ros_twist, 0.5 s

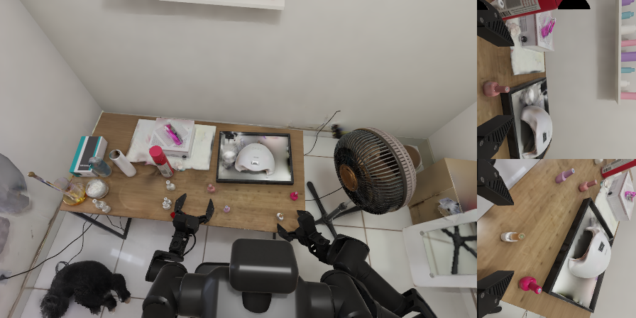R 311 -166 91, 58 40 -71, 57 -82 1, 104. L 380 229 149, 96 -15 -25, -16 -99 -1, 108. Camera 32 58 1183, 46 1 -89, 5 -100 2

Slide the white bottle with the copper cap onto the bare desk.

right_twist: {linear: {x: 0.034, y: 0.027, z: -0.117}, angular: {x: 0.01, y: 0.01, z: 0.01}}
right_gripper: {position: 0.076}
left_twist: {linear: {x: 0.000, y: 0.000, z: 0.000}, angular: {x: 0.00, y: 0.00, z: 0.00}}
left_gripper: {position: 0.108}
